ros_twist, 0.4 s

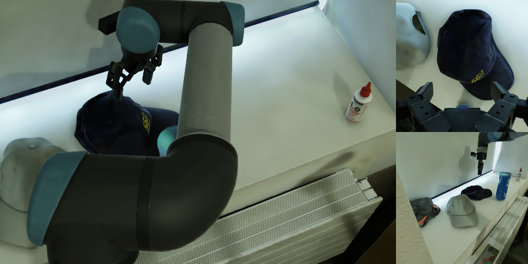R 704 -132 180, -14 28 -95, 43 -85 -31, 85. Camera 20 -19 1107, 48 -19 -85, -37 -93 0

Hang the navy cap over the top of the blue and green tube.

twist: {linear: {x: 0.114, y: 0.036, z: -0.253}, angular: {x: 0.11, y: -0.28, z: -0.32}}
gripper: {position: 0.085}
